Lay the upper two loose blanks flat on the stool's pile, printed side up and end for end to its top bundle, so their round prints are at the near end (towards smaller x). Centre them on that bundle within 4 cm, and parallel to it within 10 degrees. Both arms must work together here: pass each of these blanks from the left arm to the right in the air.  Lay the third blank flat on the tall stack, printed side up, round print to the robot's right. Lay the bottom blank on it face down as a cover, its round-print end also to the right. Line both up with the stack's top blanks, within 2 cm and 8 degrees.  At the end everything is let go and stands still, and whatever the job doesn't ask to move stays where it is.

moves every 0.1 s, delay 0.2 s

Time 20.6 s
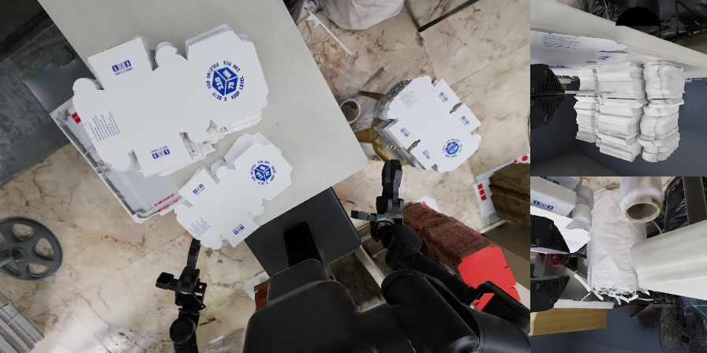C604 R607702216505525597503403525028e632608136 L441675155525500597501400500001e451615041

R479473496507491500500
R479474496506491500500
R479472497506490500500
R480474497505491500500
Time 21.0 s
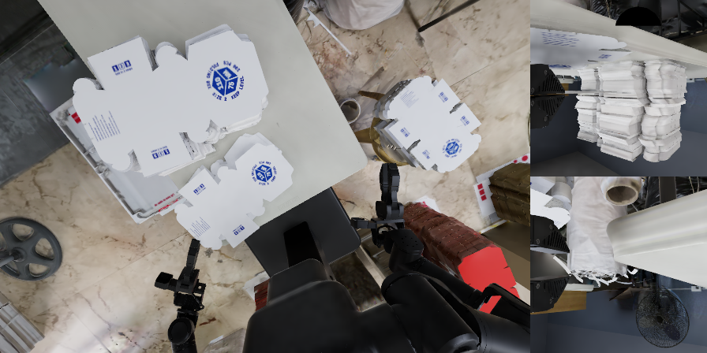C604 R600692216494516599500401516028e634605137 L441675156525500597501400500001e451615041

R487483498503494500500
R489486498503495500500
R489485498503495500500
R490486498503496500500
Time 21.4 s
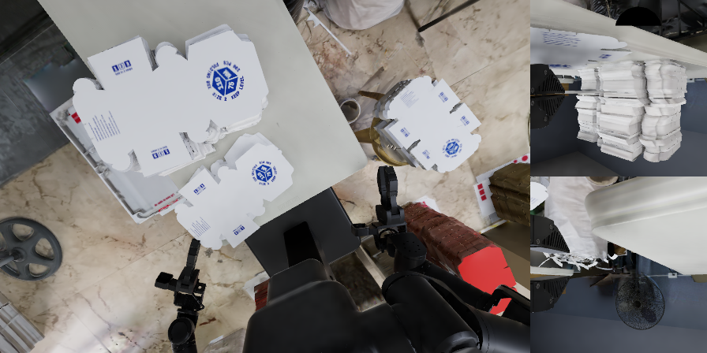C604 R593683215484510598499400510028e636601139 L441675156525500597501400500002e451615041

R492489499502497500500
R493491499502497500500
R494492499501497500500
R496494499501498500500
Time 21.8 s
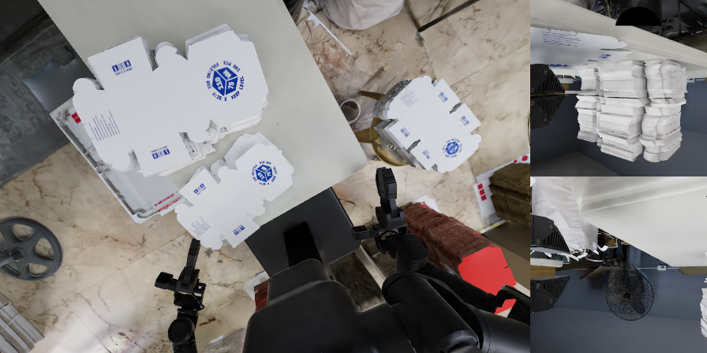C604 R589678215478506597499400506028e637599140 L441675156525500597501400500002e451615041

R496494499501498500500
R496493500502498500500
R496493500
R497496500
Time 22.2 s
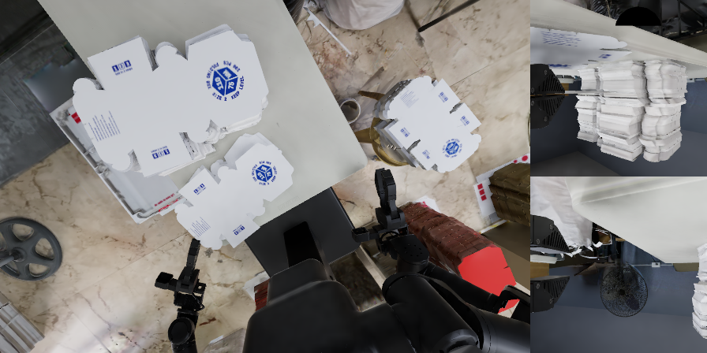C604 R588676214476504597499400504028e637598141 L441675156525500597501400500002e451615041

R499498500
hold
hold
hold
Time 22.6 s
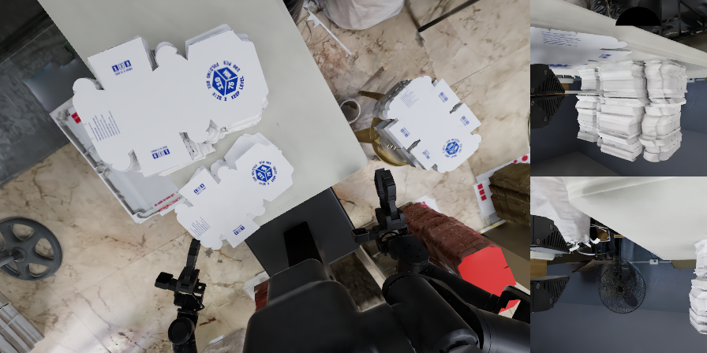C604 R587675214476504597499400504028e637598141 L441675156525500597501400500002e451616041

hold
R494500497500497500500 L504500503
R489500495500496500500 L507500505500501500499
R479501489500493500500 L515500511500502500499
R470501485500490500500 L520500516500503501499
R477502488500493500500 L516499512
R478502488500493501500 L517499513501503500499
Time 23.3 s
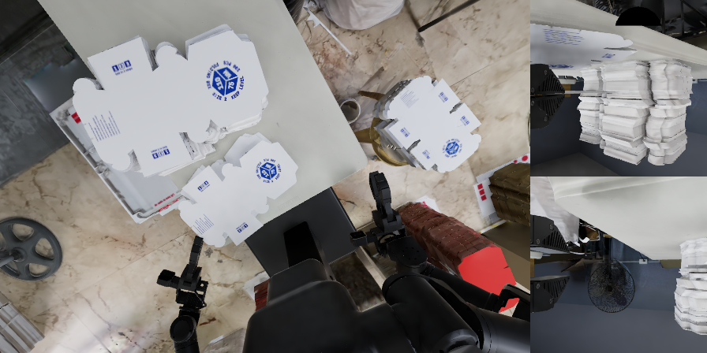C604 R578675210465503594499400503028e638599143 L446675160528500596501400500002e452618042

R471501486500490501500 L523501517500503500499
R467501484500489500500 L527499521500504499499
R480501490501494500500 L516499513
R481501489500494501500 L517498513501502500499
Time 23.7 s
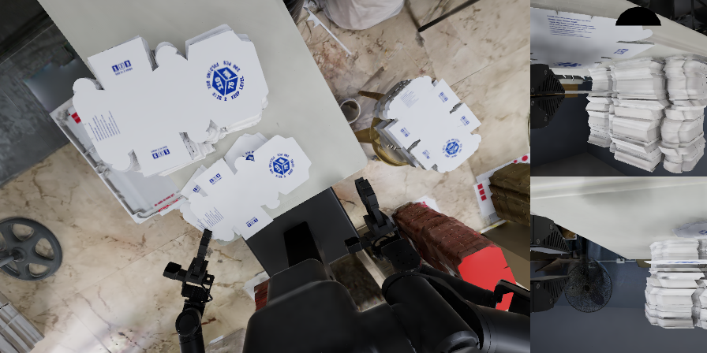C604 R568675205454502589499400502028e638601144 L454675166531501595500400501002e453621044

R473501485500491500500 L524500517500503501499
R468501483500490500500 L528499521501504500499
R469501482501490501500 L527498522501504500499
R469501481501489501500 L528499522500503500499
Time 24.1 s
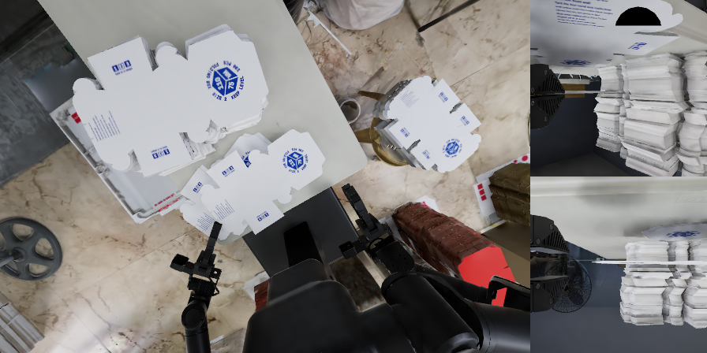C604 R556675199443501582499400501028e637604146 L464675174536501593501400500002e455626047

R471502482500490500500 L527498520501503499499
R471501485500491500500 L527498520501503499499
R470501486500491500500 L528500521500503500499
R474500489500492501500 L526499519500503500499
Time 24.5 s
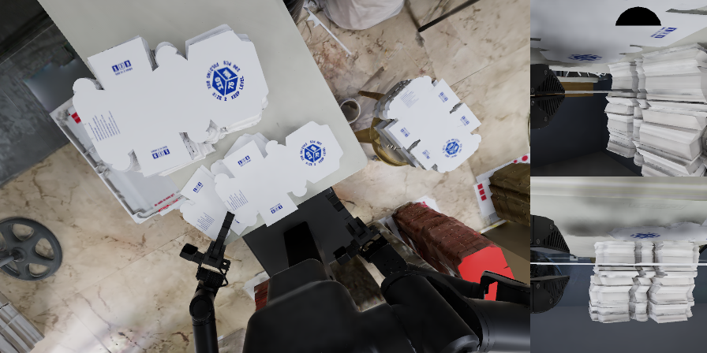C604 R544675192432501573499400500028e636607147 L474675182539501592501400500002e458632051

R479500496500495501500 L525498518501503500499
R482500500501497500500 L524499518501503500499
R484499502501497500500 L522500516
R489499502 L514501510500502500499
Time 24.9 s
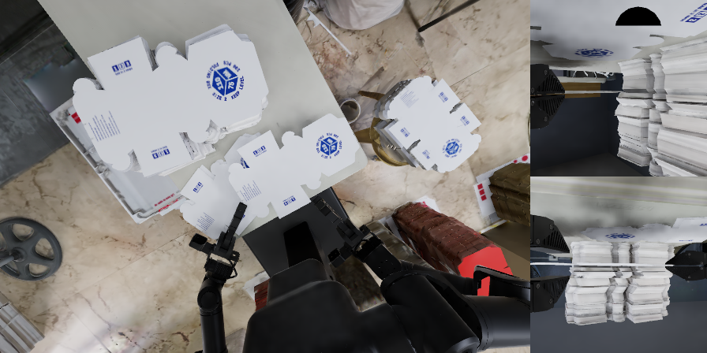C604 R535675190426501568499400500028e636610148 L484675190543500590501400499002e461638055

R493499502 L512501507
R495500502 L510501507
R496500503 L511501507500501499499
R496499503 L508502506
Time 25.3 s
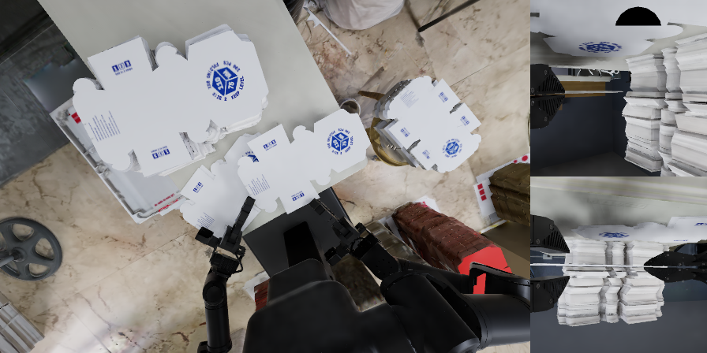C604 R533675191426501567499400500028e635612148 L489674193544500590501400499002e462641057

R497499502 L507502504499501500499
R497499502 L506502503
R498500501 L506500503500501500499
L506500504
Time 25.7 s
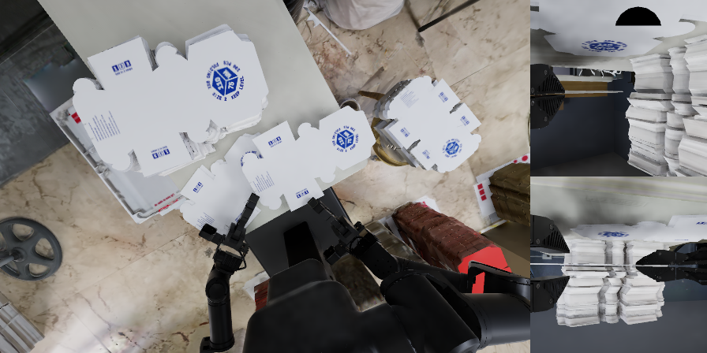C604 R532675192426501567499400500028e635612149 L491675195545500589500400500002e464642059

L506501504
R499500500500500501472 L504502502
R499500500500500501472 L502502500
R500500500500500500481 L501502499
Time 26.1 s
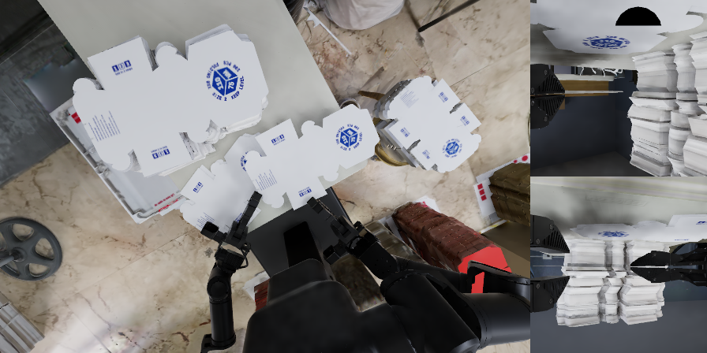C604 R532675192426500567500400499011e635612149 L493674196546500589500400500002e464643060

L501502499
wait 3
L500500500500501500529
L500500500500501500529
R505500503500501500500 L498500498500500500523
